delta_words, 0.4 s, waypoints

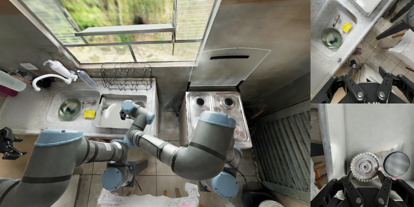R -208 951 246, 0 100 0, 7 0 100, 84. L -829 700 31, 0 100 -1, 62 0 -79, 88. Camera 1083, -8 93 37, 100 8 0

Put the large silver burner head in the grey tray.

R down 10 away 1 tipaway 0 open 3 L right 0
